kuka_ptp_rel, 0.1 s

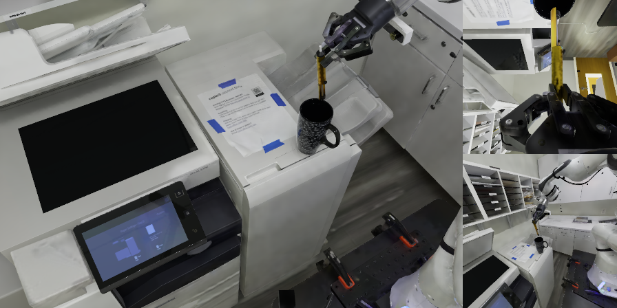R joints 35 -9 -58 -118 43 92 -119, 487 -16 322, 6 80 -60, -100 8 1, 19. Camera -8 529 955, 49 -30 -82, -53 -85 0

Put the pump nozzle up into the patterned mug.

PTP_REL {A1 0.01, A2 0.63, A3 -0.25, A4 -0.70, A5 0.39, A6 0.47, A7 -1.03}
GRIP(0.2)
